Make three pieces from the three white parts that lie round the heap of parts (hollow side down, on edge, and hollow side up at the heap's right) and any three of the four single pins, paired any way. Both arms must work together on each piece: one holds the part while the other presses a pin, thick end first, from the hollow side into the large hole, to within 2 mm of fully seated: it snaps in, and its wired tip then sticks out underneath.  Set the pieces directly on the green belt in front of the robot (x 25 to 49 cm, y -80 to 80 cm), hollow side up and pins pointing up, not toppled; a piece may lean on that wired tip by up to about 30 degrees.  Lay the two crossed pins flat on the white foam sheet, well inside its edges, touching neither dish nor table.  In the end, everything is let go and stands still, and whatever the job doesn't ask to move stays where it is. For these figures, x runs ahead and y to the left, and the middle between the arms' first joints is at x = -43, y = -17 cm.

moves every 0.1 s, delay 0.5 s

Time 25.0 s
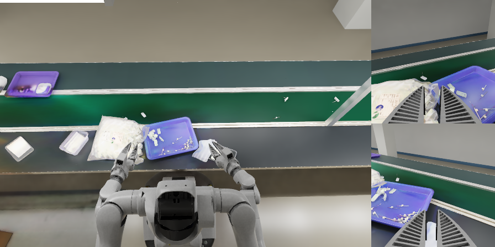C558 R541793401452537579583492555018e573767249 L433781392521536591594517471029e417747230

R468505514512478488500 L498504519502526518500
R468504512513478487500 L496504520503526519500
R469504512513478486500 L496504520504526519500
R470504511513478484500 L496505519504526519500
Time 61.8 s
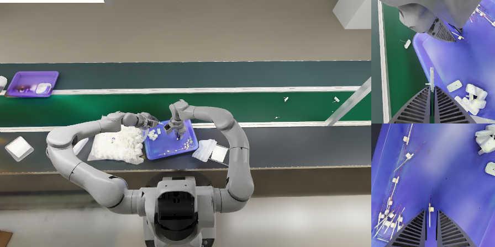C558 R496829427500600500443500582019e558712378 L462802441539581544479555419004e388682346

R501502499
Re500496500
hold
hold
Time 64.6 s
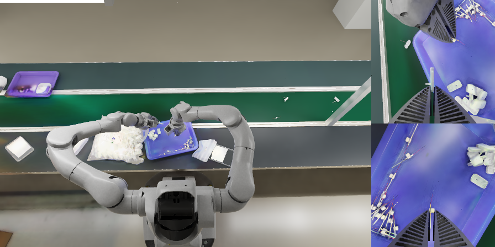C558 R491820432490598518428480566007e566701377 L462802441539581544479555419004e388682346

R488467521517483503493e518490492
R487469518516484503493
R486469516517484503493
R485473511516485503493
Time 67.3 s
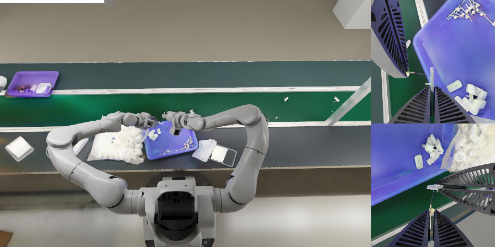C558 R471793449448565556416447484007e583692372 L462802441539581544479555419004e388682346

R498502496
R497502496
R498502497
R498501497
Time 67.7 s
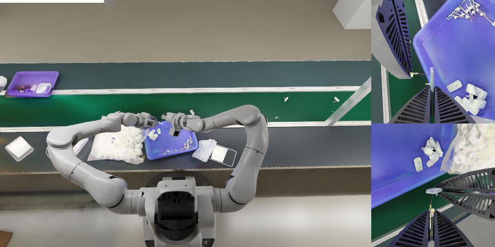C558 R470794448448565556416447484007e583693372 L462802441539581544479555419004e388682346

R497501496
R496502496
R497501497
R497501497
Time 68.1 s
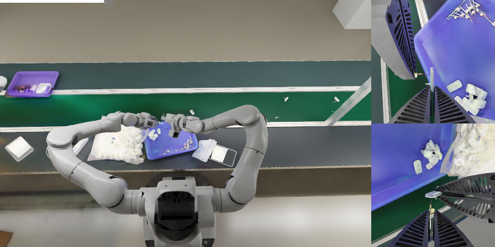C558 R469795446449565556416447484007e582693372 L462802441539581544479555419004e388682346

R497501497
R498501497
R498501497
R498502496
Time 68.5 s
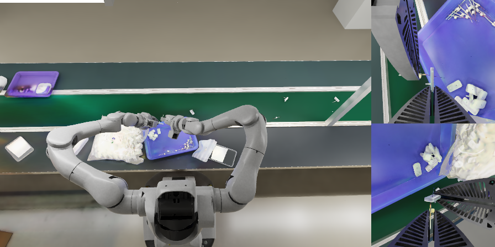C558 R468796444449565556416448484007e582693373 L462802441539581544479555419004e388682346

R499502497
R499503497
R498504495
R498505493
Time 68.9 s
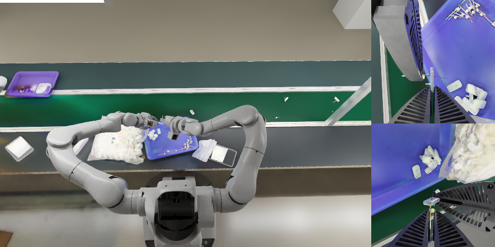C558 R468796443449565556416448484007e581694373 L462802441539581544479555419004e388682346

R497506492
R498504493
R498503494
R498502497
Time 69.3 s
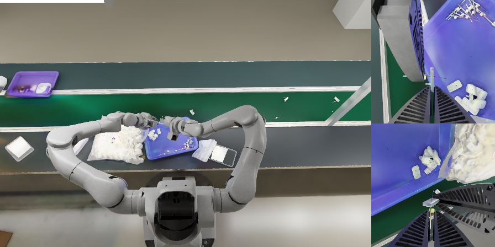C558 R468796443449565557416447484007e581694373 L462802441539581544479555419004e388682346

R498502498
R499501498
R499501498
R499501498
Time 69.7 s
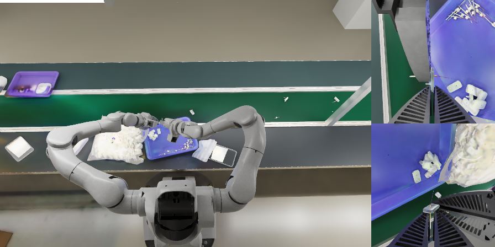C558 R467798440449565556416448484007e581695373 L462802441539581544479555419004e388682346

R499501498
R499501498
R499501498
R499501498
R500500499 L500500501500500500520
L500500501500500500520
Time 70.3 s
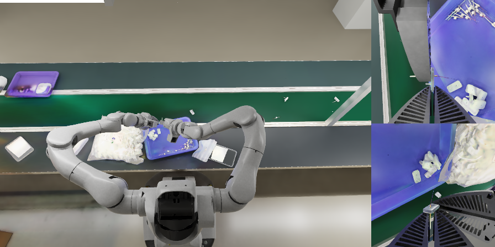C558 R467798440449565556416448484007e581695373 L462802441539581544479555419004e388682346

L500500500500500500516
R500498502
R506494499 L498494494499503501500
R512489495501501499493 L494488490499505503500
R526487500502502495493 L493489490498512507500
R539487508503503492493 L496493492496518511500
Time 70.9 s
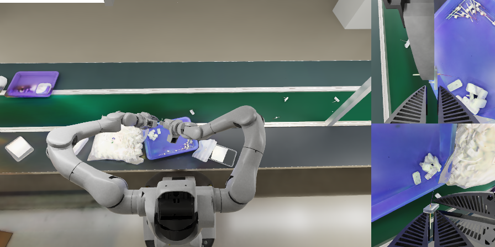C558 R467798440449565556416448484007e581695373 L461802441539581545480555419022e388681346

R547492520504503489493 L499501496495523515507
R550497528505504486493 L502506498495526517507
R550502535506504485493 L504514498494527518505
R547504537506504485493e494495502 L505518498494527518500
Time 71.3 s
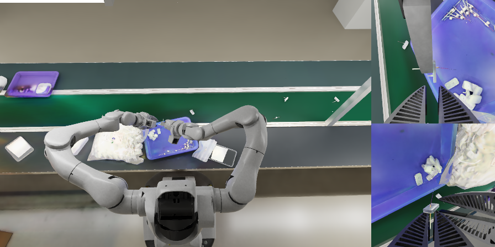C558 R472797438451567556415450484007e583691372 L460799438539583539470552420023e389679347

R546508538505504484493e491501504 L506523498494527518500e550517535
R545512538504505484493 L506526498493527518500e554525533
R544516537504505484493 L504531496493524516500
R543516537505504485493 L505531496494521514500
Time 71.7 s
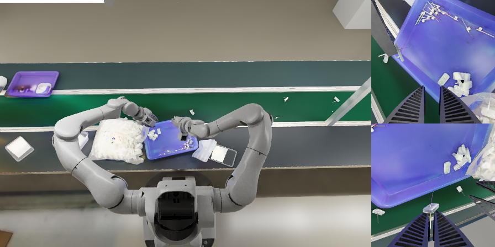C558 R492797447466570562407467486007e584685370 L460801437529593521435535432028e401677356

R542519536504504485493 L504530497496516511500
R541521535504504485493 L504529497497512508500
R540523535504504485493 L501524496498507504500
R540526535504504485493 L500519496499503502500
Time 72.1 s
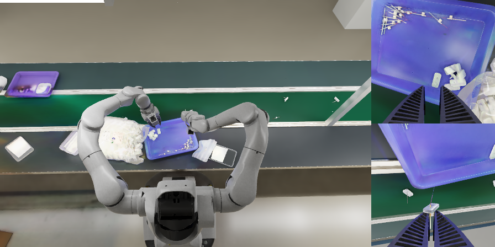C558 R510801463486571569401489491007e580685371 L461809438511599505410512459029e420683368

R536528530503503487493 L499510498
R531530525503503489493e490542505 L499504499
R523529517502502492493e494541502 L498502501
R517531509500502495493 L498501501
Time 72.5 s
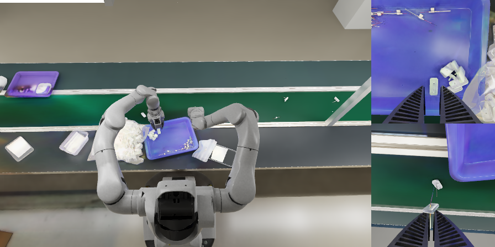C558 R527809478504567574401510496007e573692375 L463819437500600500403500475029e434692373

R509523505500501497493 L498501500
R504517502 L498501499
R500509500 L498501499
R500503500
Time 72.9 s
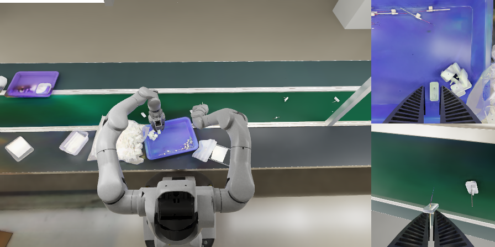C558 R540819490517561577403526501007e567705377 L463821437500600499403500475029e436694374

hold
hold
R500502501 L499506499
R500504501 L499512499
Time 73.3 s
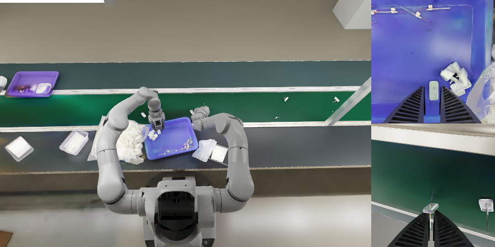C558 R542826491519561577404528502007e566713377 L463822437500600499403500475029e436694374

R499504501 L500514500
R499502501 L500513501
L501510500
L501507500
R500500501501500500520e503505499 L501504501
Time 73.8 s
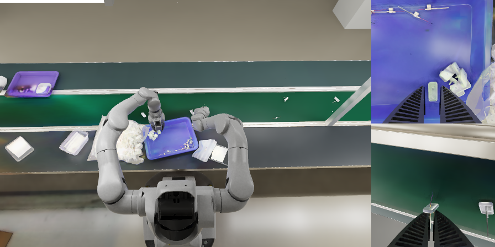C558 R542827491519561577404528502007e566714377 L462824436499600499403499476029e437696374

R500500501501500500520e504506499 L500502501
R503501500500501500516
hold
R499490496 L500501501500500500471
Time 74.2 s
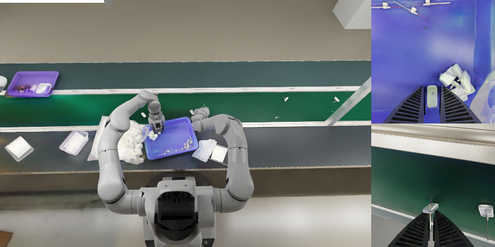C558 R542827491519561577404528502007e566715377 L462828436499600499403499475029e438698374

R497481492 L500501501500500500471
R496462490 L502501500500500500484
R494450488 L502501500500500500484
R494449490 L503495498500499500484
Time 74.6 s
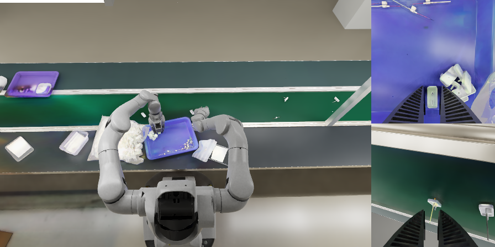C558 R542827491519560577404528502025e567714377 L462828436499600499403499475029e438699375

R495454492 L505491496
R496464494 L509488488500497500490
R496472496e510484495 L512488482501494500490
R497483499e508494497 L516492474501493500490
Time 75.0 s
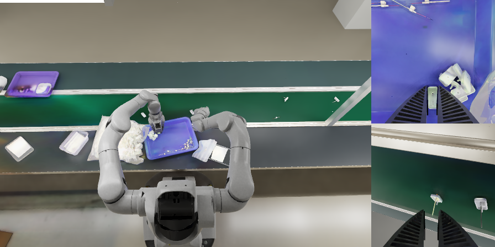C558 R541817485520562576404529501025e569705377 L462828436499600499403499476017e438698374

R500493500 L518495470500492500490
R499496501 L516501475500493500490e486492497
R498496501 L512505481500494500490e490499498
R498496502 L505509488500496500490
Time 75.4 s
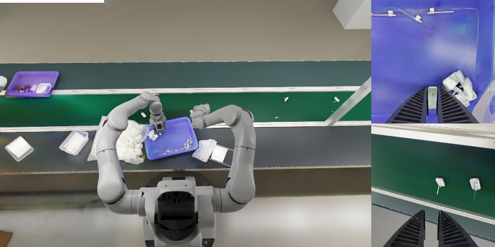C558 R540804482519561577404529502025e572694376 L466826431499600499404499472017e434694374

R499498501 L502509494
L501505498
hold
L500500501500500500514
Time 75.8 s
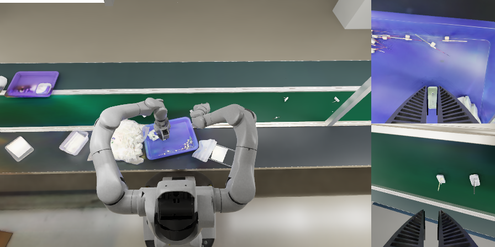C558 R540803482519561577404528502025e573693375 L473826421500600499407499463017e429689372

L500500501500500500514
L500500501500500500513
hold
hold
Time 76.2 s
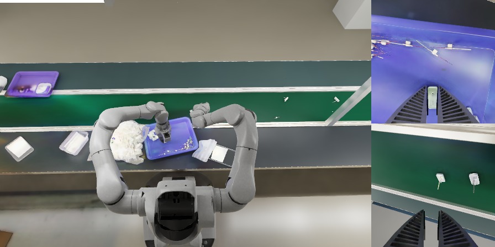C558 R540802482519561577404528502025e573693375 L474828419500600499407499462017e428689372

hold
hold
hold
hold
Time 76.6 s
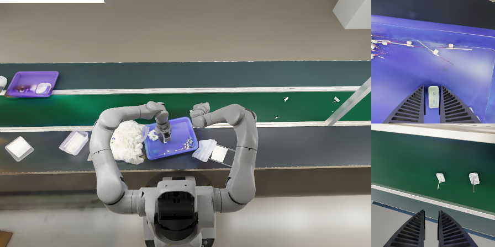C558 R540802482519561577404528502025e573693375 L474828420500600499407500462028e429690372

L497498504499500500500
L496496508497500500500
L496494511496500499500
L496494512495500498500
L496495509495500498500
L498497507496500499500
L500499503
hold
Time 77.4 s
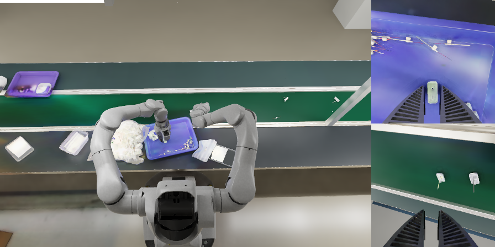C558 R540802482519561577404528502025e573693375 L472827423501600496407499462029e430691373

hold
L501498499
hold
hold
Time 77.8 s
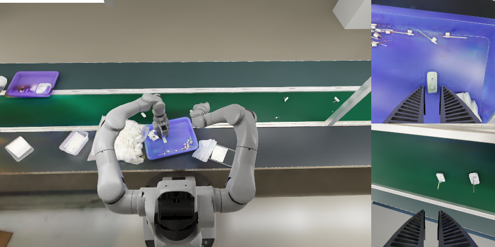C558 R540802482519561577404528502025e573693375 L471826426502600491407499463029e433695374

hold
R498500497496500503490 L500502500500499500500
R496500494493499506490 L500505499
R494499490488498511494 L500506499
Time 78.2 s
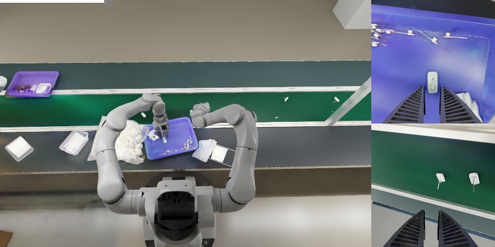C558 R540802482519561577404528502025e574692375 L471825426502600491407499462029e434696374

R492500485484499514500 L500506500
R491496481481502516500 L499506500
R488496477479503518500 L499505501
R486496474479505517500 L499504501
R486497472479508516500 L499503501
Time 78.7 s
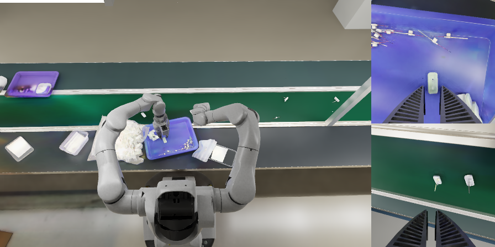C558 R537804478513570570402521497014e577690373 L472826425503599490408499462029e434696374

R482498469480511514500 L498503502e504496500
R481502466479512512500 L498502502e505495500
R481504465480514509500e493520507 L499500502501499500471
R480505464481516508500e495520506 L499501502501499500471
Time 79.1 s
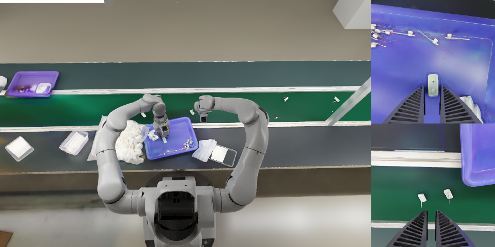C558 R532803468497589546400497498014e582687371 L472827425503599490408499462029e434696374

R480507463482518506500 L498501501500500500484
R479506464484519504500 L499500501500500500484
R477506466486521502500 L500493500500499499484
R477506465486522501500 L500485500
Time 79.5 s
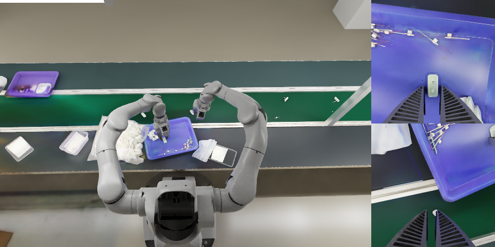C558 R524801454487597520403483519014e580690372 L472828425503599490408499461017e435696374

R477505468488523499500 L499474503498494494490
R476505469489524498500 L500467506497490489490
R476505470491525497500 L496467510495486484490
R477506471492525497500 L496468511494483480490
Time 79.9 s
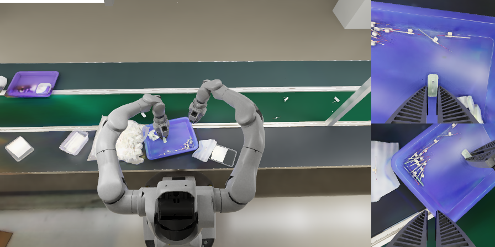C558 R516803439483599501414485549014e578693374 L471828425503599491408499461017e434695374

R476508474493526496500e489499503 L494475511493481479490
R477510475494526495500e486503505 L493479510493481478490
R478515474495527495500 L493483510493480478490
R478517474496527494500 L493485510492480478490
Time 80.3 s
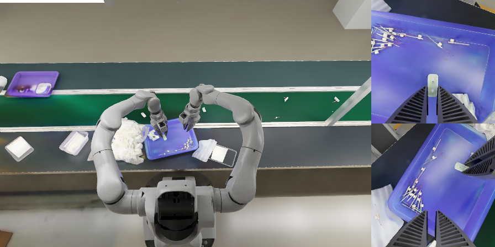C558 R506805425483598490436497576014e575692374 L472816427519597488414510450017e426693372

R479519476497526492500 L493486509492480478490
R479521477498525491500 L492489509492480478490
R482523482499523491500 L493488509493480477490
R485525484499521491500e463532504 L493489509493481477490
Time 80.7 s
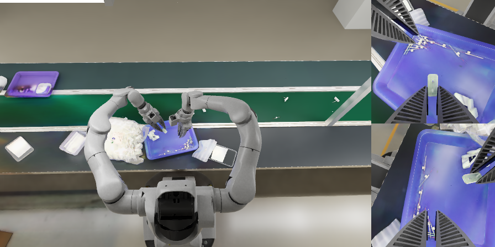C558 R496807415484598489468506595014e569691376 L471805432551585490437529428017e415699369

R488524487498516492500e465529501 L494490508493482479490e482523487
R492525488498511492500 L494492507493483482490
R494520493499506495500 L496490507494486485490
R497517493499503497500 L496491506495488487490
